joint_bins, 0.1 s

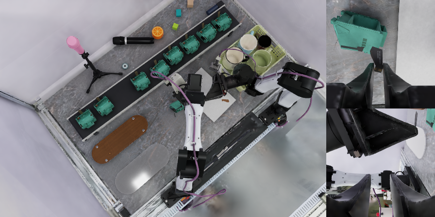R joints 26 95 20 73 -41 87, 250 -31 166, 40 92 -2, 0 -2 -100, 26. L joints -43 108 90 -56 -14 -47, 297 42 122, 35 -1 -94, 9 -100 5, 10. Camera 138 300 1402, 15 -12 -98, -62 -78 0

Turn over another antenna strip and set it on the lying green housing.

128 128 128 128 128 128 78 128 128 127 129 129 128 16
